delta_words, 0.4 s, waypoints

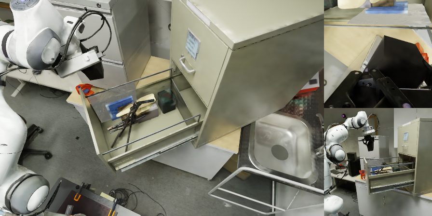R -297 545 565, 8 94 32, -92 19 -35, 60. Camera 1099, -1 83 56, 100 1 0

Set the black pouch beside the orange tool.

R left 108 down 15 away 110 tipaway 10 cw 10 tipleft 2 close 39
